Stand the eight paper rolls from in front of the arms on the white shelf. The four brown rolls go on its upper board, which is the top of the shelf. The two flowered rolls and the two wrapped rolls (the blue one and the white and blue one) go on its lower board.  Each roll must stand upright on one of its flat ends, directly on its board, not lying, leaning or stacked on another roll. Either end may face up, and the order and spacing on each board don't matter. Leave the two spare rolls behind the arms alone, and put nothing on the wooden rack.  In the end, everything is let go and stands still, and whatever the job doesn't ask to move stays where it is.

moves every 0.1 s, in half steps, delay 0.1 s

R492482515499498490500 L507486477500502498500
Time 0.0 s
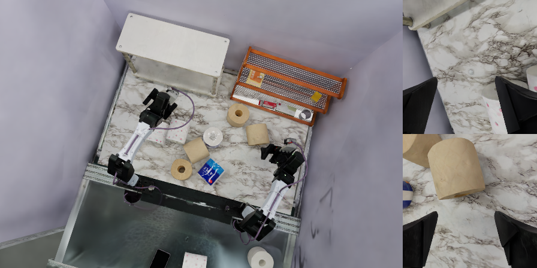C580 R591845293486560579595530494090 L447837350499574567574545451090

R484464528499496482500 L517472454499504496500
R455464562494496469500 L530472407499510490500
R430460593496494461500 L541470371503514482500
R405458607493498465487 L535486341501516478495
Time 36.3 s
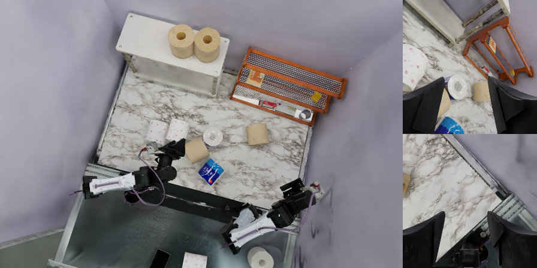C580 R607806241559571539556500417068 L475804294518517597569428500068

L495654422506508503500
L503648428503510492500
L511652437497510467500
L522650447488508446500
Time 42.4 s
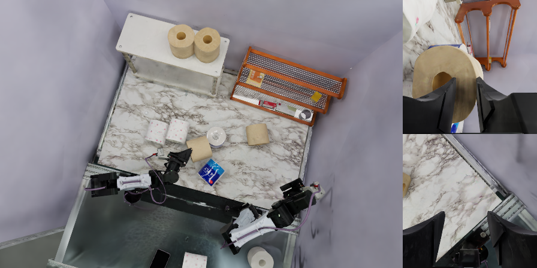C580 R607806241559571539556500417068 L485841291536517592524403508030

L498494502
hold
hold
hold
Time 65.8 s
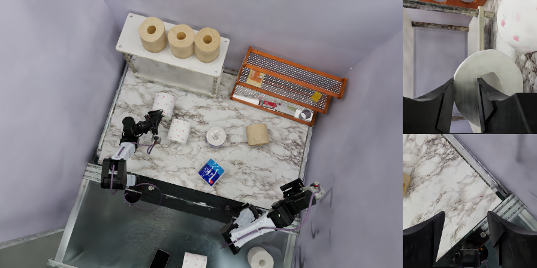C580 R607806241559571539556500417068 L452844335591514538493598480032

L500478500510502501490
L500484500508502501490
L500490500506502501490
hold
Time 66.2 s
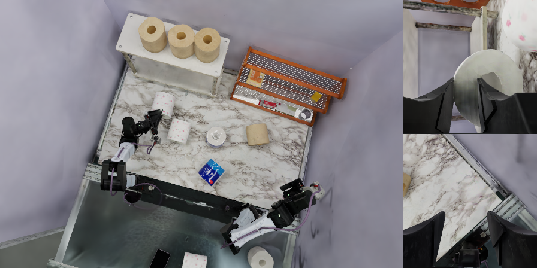C580 R607806241559571539556500417068 L452841335591513538493598482032

hold
hold
L495484523483488493490
L491464549468474487490
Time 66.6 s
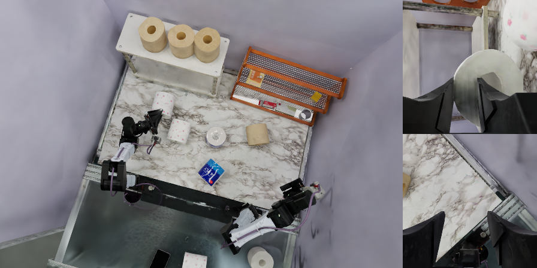C580 R607806241559571539556500417068 L452841335591513538493598483032

L482444592444450470490
L478436622428430455490
L479448626420424442490
L478468620419422434490
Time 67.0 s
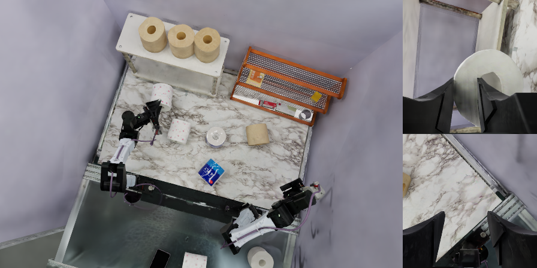C580 R607806241559571539556500417068 L452829347585511552508594467032

L477500600417426429490
L476518581418426425490
L468522564424426426490
L464520553430424425490
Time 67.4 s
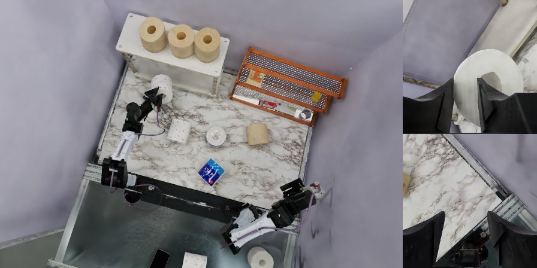C580 R607806241559571539556500417068 L452823361568510573547571447032

L448516549440418427490
L437516545448412428490
L426510550460408427490
L418500553470404427490
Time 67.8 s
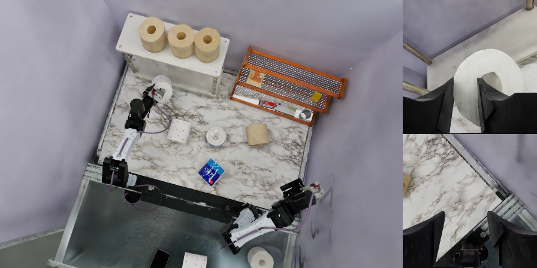C580 R607806241559571539556500417068 L447822367544514589581538454032

L414490564484404427490
L411482572495402426490
L415490595506412434490
L421502612511422439490
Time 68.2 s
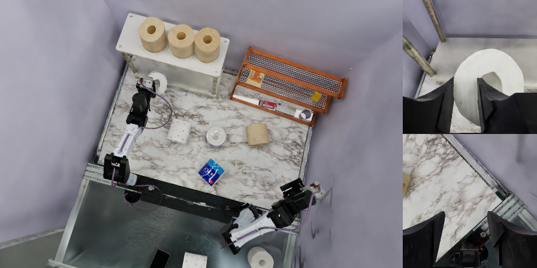C580 R607806241559571539556500417068 L437820377509515598599508490032

L437524614511444455490
L448538608511462469490
L451536584509474481490
L458526567510482487490
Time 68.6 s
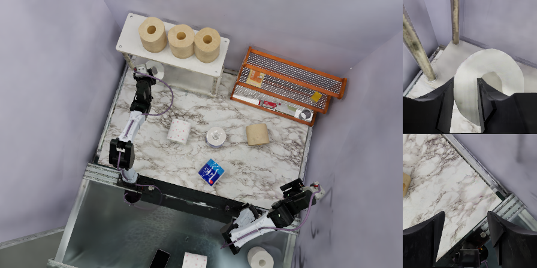C580 R607806241559571539556500417068 L431826393488517598599492513032

L472520542514486490490
L482518528516490490490
L487518516514490490490
L486524512511490492490
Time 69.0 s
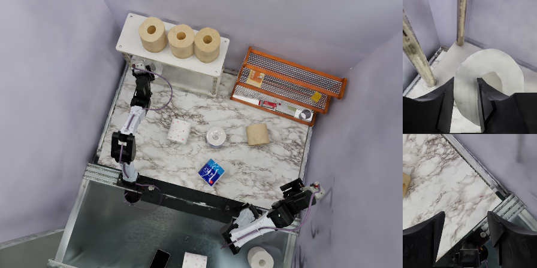C580 R607806241559571539556500417068 L429831399485516598598490516032

L485524508507490493521
L485524504505490493521
L484524502505490493520
L484530500501492494500
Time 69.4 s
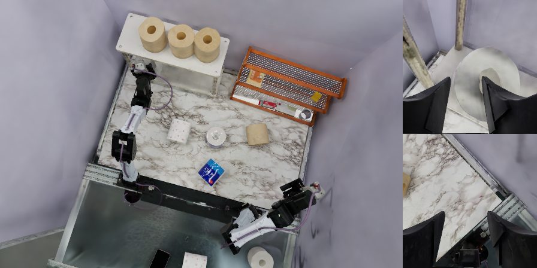C580 R607806241559571539556500417068 L429829400485512598598488516050

L484536498499492496500
L484542498495492495500
L500500500500500500500
L500500500
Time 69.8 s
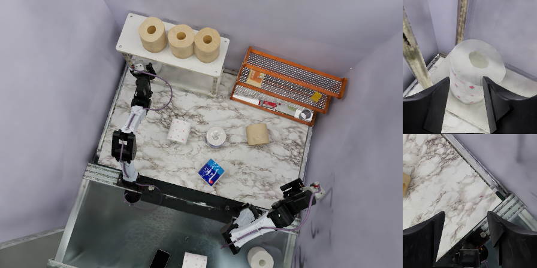C580 R607806241559571539556500417068 L429829400484510598598487517051

L502492500
L502492500
L502492498
L502492498
L502492498
L502492498
L500494498
L500494500
R491496521500480502500 L511492467495506518500
R480492540499462506500 L522492434491512535500
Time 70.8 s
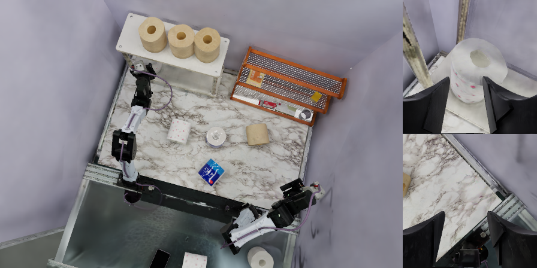C580 R607806241558571539556500417068 L428830400484510598598487517051

R463512575501430506500 L538492394484528566500
R447530599505408509500 L549486370480540592500
R427558609506396511500 L562486364481552602500
R421574612506394511500 L562486366485556605500
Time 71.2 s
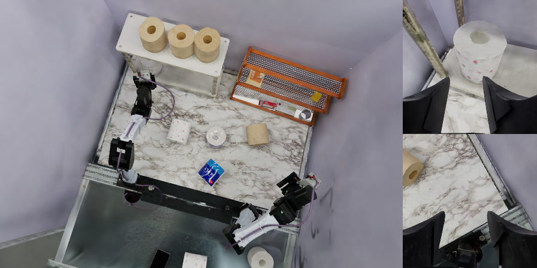C580 R603808250542573554577502437068 L431830385491514599599516507051

R413578611508394513507 L556488367489560603506
R405574607512394512507 L552494364493562602506
R398566606514396512510 L555496357498568599510
R388562605516396513506 L558498351500572595506
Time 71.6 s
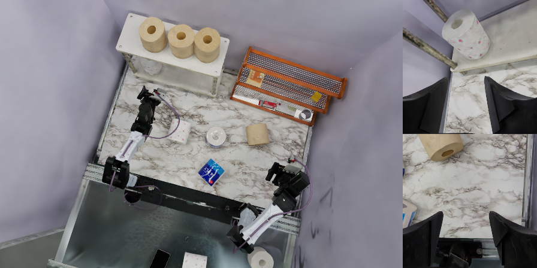C580 R589821265504575566598511481074 L439827363511518598579558480057

R377556605518396513509 L563504344505576592509
R373554605522396513506 L564514340505578588505
R370552604529396512509 L564538338506580586509
R367552606532396513506 L562556337506582586506
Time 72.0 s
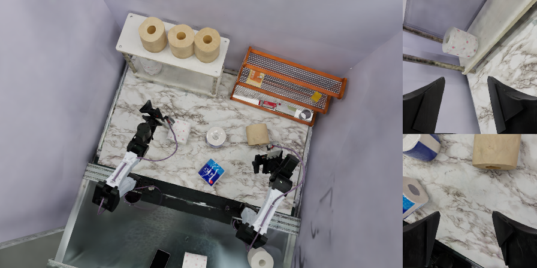C580 R572832280466572561593517532084 L447824339536521591539585465067

R367554606543400512505 L560576341508582586505
R369558606551402513500 L555590344508584584500
R379562597555412514500 L550602350512584581500
R388564591556418516500 L544608355515584577500
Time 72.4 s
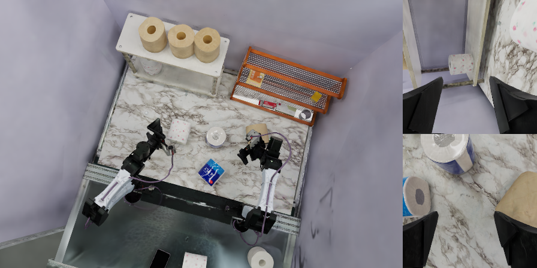C580 R553843295437562546567514573089 L454829315559529575492595469072

R402566573550436517500 L541606369518580569500
R415564556542448516500 L542600381520576559500
R433558527526466516500 L537602412511560546500
R445550506512476514500 L532604434505546537500
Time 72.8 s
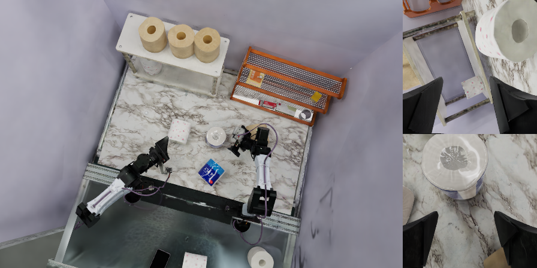C580 R540856305422552535541502591089 L459840296574539555458590491072

R462530494504486511500 L532586472498528526500
R475514492503490510500 L539562498496518516500
R483500493503492510500 L540538514497510508500
R485498490501494510500 L540522516498508500500
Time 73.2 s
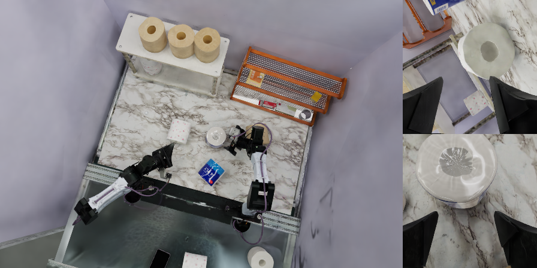C580 R536861306420550532536498593089 L462853293574550545445583498072

R486500488499494510500 L529506508501506496500
R486502486497494510500 L520496501501506494500
R488502486497494510500 L515498496501506496500
R492502489497496506500 L509504493498506498500
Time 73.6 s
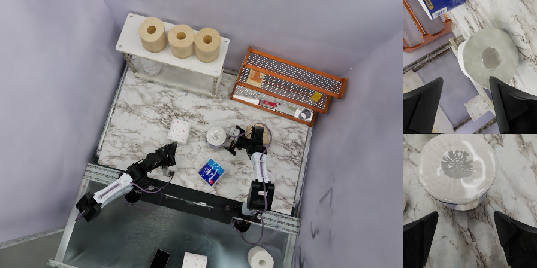C580 R536861306418548532535498594089 L465854295575549545445584500072

R493504491 L507508491496504499500
R497502493 L505512491494504501500
L505512493494504501500
L503512494494502501500
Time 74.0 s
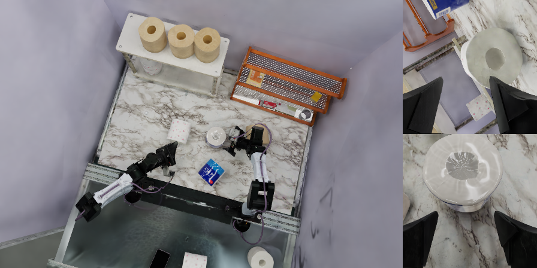C580 R535861305417546530534500594089 L466853295576548545446584501072

L501510496
L501506496
hold
hold
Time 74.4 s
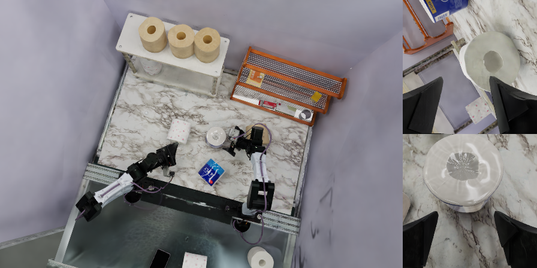C580 R534861305416546530533500594089 L466854294576549543446584500072

hold
hold
hold
L513518510500496502500
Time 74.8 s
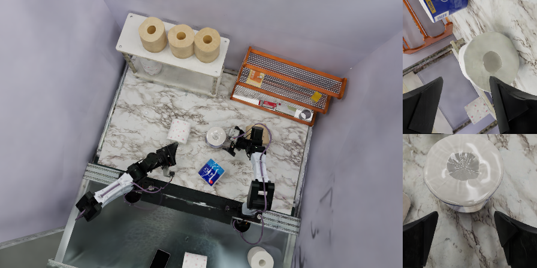C580 R534861305416546530533500594089 L466854294576549543446584499072

L526534518500494502500
L531536525500492502500
L526518532504492499500
L519484535512492490500
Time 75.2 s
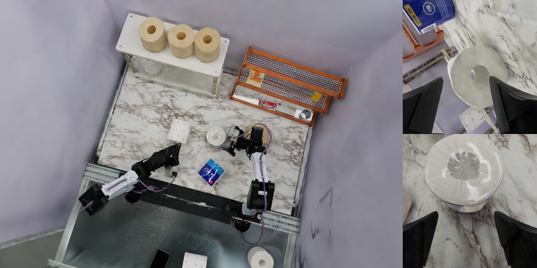C580 R534861305416546530533500594089 L469863294573556539441580495072

L519466533514492486500
L521474535512494490500
L523486538509494493500
L528488545509494493500
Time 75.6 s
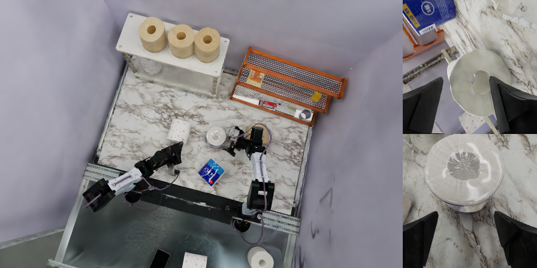C580 R534861305416546530533500594089 L472864296574554541442582496072

L535482550509496491500
L534466556512494490500
L528464555512494490500
L522462544511496492460
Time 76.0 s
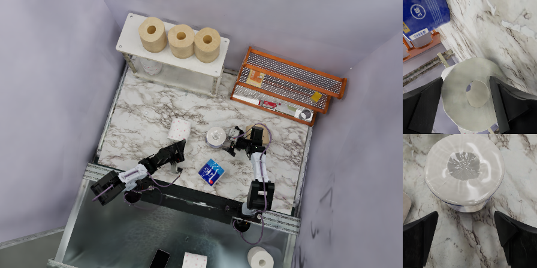C580 R534861305416546530533500594089 L475868300573555541441581494073

L517462533511498492460
L512466526509498493460
L501484520506498499463
L501484518506498499468
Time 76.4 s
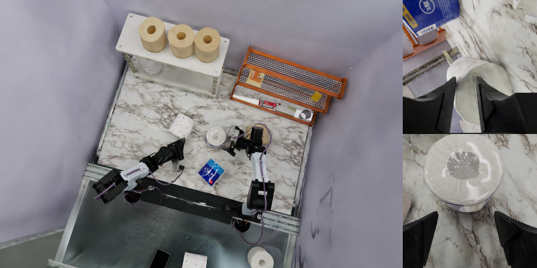C580 R535861305417547530534500594089 L478865302575551542445583497025

L497490520504496503482
L498492516
L502488512
L505488509
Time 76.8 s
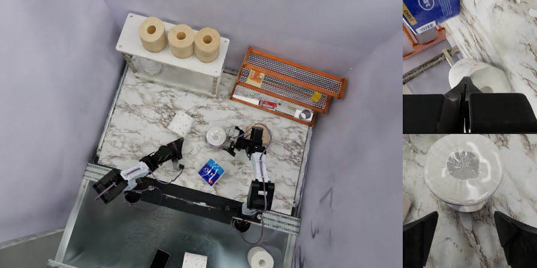C580 R535861305417547530534500594089 L477865304574552543444583496000

L503470507
L501452504
L502420502
L500394500
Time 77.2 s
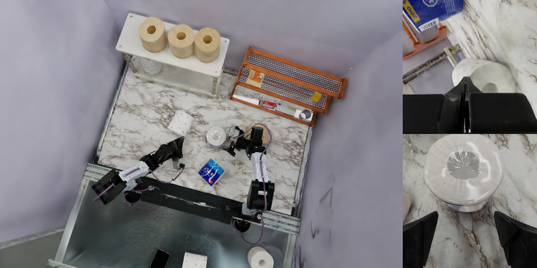C580 R535861305417547530534500594089 L478861305574551544444583497000

L497414495
L491448491495500505500
L488498488490500511500
L488520488490500511500
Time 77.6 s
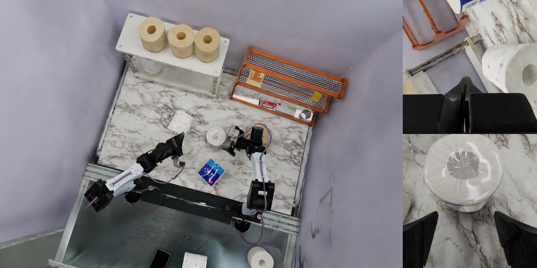C580 R535861305417547530534500594089 L479844306576546546448585500000

L491516491493500507500
L497504493
L499498496
L501494496
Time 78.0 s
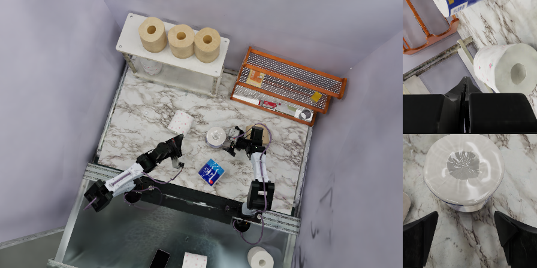C580 R535861305417547530534500594089 L478847305573552544444583497000

L502492498
L502492498
L502494498
L502496498
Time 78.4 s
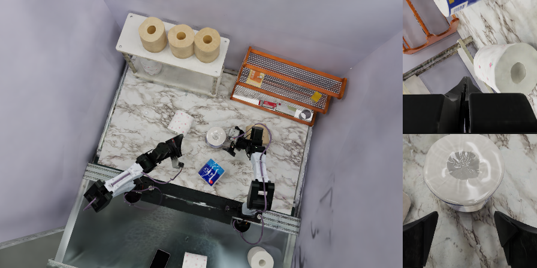C580 R535861305417547530534500594089 L477846305573551544444583497000

hold
hold
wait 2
L481492491497506490500
L462484482497510481500
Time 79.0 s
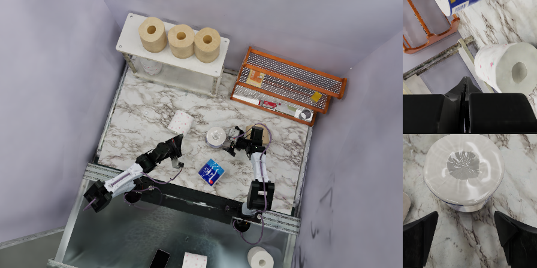C580 R535861305417547530534500594089 L477846305574551544444583497000

L434464478503514452514
L416468469508518430514
L411506499511514441540
L423520531515508454531
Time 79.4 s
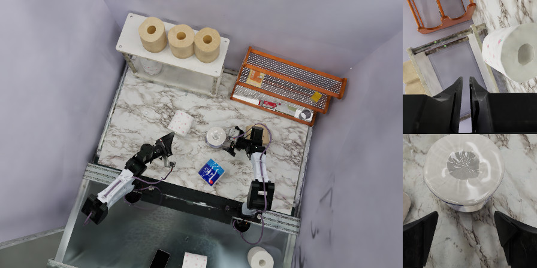C580 R535861305417547530534500594089 L464839306582530549465594501016

L445544530512524475540
L456570510512540490529
L486552470519556493522
L515520442529564492507
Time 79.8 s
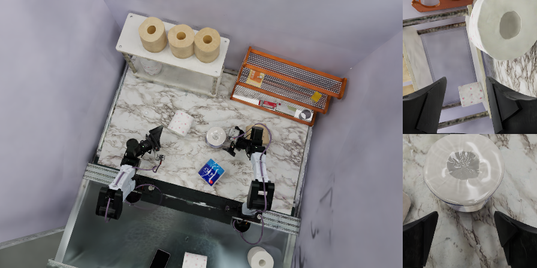C580 R535861305417547530534500594089 L450850316584522550476597498064

L545514428524558489500
L557528431512548490500
L554540449499532494500
L552530465499520496500
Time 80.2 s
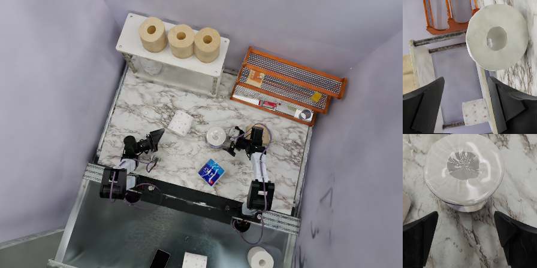C580 R535861305417547530534500594089 L453855312593516532481598508068

L539504479505512497500
L528502490505504497500
L513508494
L505508495
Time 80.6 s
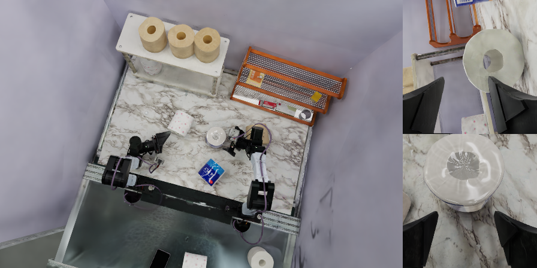C580 R535861305417547530534500594089 L460857310596514524483598511068

L499508494
L499510492
L499512490494500501500
L499514490494500501500
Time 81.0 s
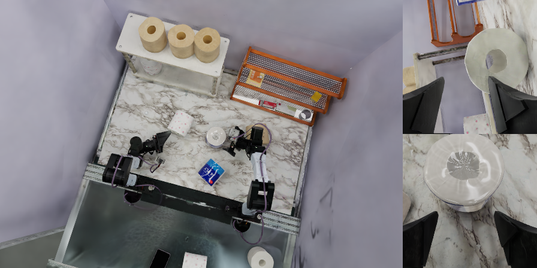C580 R535861305417547530534500594089 L460856310596513526484598513068

L500516488492500501500
L500514488494500501500
L497514490494500501500
L499508494
L498504498
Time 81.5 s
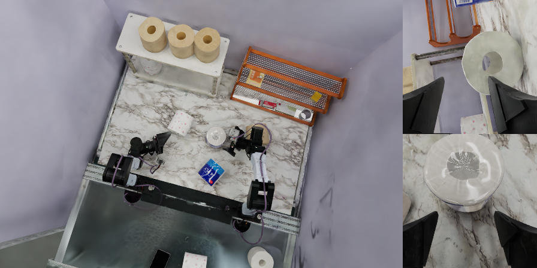C580 R535861305417547530534500594089 L460857309596514525483598510068

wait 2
L508506497
L519508495
L527510494
L529504494
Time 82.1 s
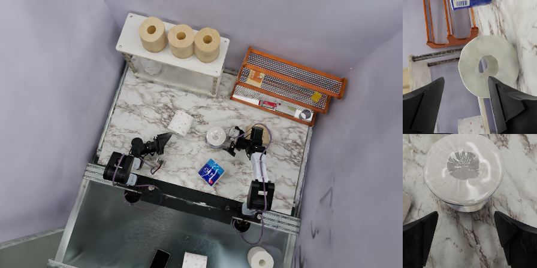C580 R535861305417547530534500594089 L462859308596515524483598508068

L520496501506496499500
L514492504506496499500
L506488511506496499500
L506488515506496499500
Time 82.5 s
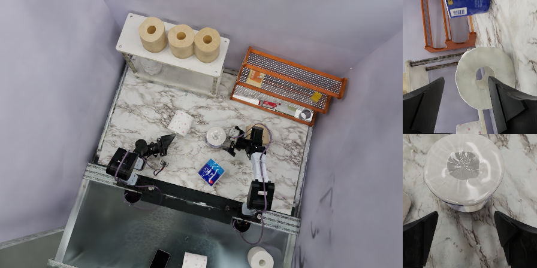C580 R535861305417547530534500594089 L465861307596516524482598508068

L506490517
L508490517
L517488525
L528486530507500497500
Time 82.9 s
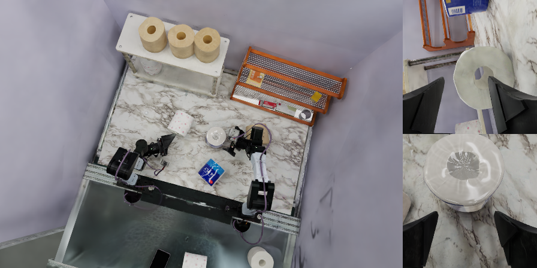C580 R535861305417547530534500594089 L465862307595516525481598507068

L541484538507500497500
L547486541507500497500
L538484542507498497500
L528486543507496497500
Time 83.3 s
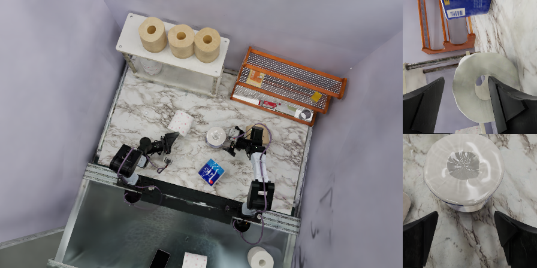C580 R535861305417547530534500594089 L471862310596516523481598507068

L515486533507496497460
L511486524507498497460
L508484515507498497460
L508486513504500499464
